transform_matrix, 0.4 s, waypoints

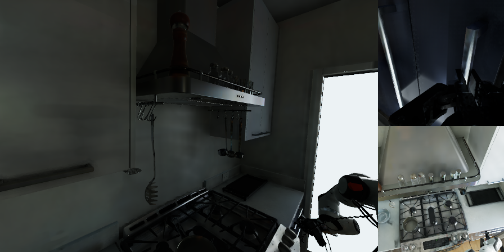R 534 -482 -78, 83 1 -55, 54 18 82, 13. Camera -15 687 691, 89 -46 -8, -45 -89 3
matrix: -0.106 0.544 0.832 0.534 0.984 0.180 0.007 -0.482 -0.146 0.819 -0.555 -0.078; gripper: 0.013

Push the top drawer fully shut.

matrix: -0.107 0.543 0.833 0.534 0.984 0.180 0.008 -0.482 -0.146 0.820 -0.554 -0.079; gripper: 0.032
